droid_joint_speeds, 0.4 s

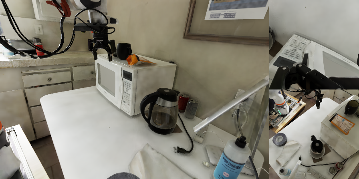R joints 15 -14 -2 -133 -4 124 -4, 481 104 344, 9 -1 -100, -32 95 -4, 88. Camera 69 -478 483, 70 60 -39, 67 -74 7

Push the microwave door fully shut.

[0.02, 0.00, -0.01, 0.00, 0.00, 0.00, 0.01, 0.00]
